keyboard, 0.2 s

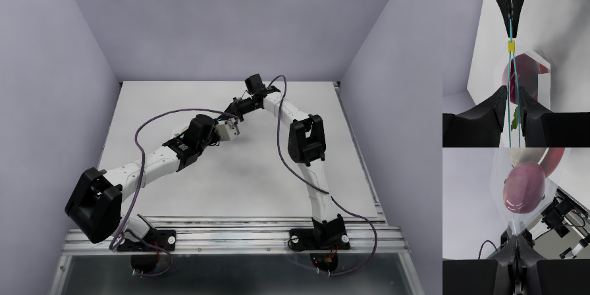R -9 709 546, -92 34 -19, 38 72 -58, 2. L -66 690 488, 25 52 82, 37 73 -58, 16. Camera 856, 0 86 50, 100 0 0

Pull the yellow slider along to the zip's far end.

R> x2 L> z2
